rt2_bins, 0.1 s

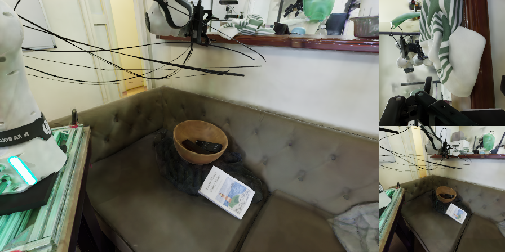R 718 411 361, 98 17 -9, -9 -1 -100, 88. Camera 254 -492 391, 29 82 -49, 94 -34 -1

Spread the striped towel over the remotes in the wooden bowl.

0 132 129 128 128 128 128 0
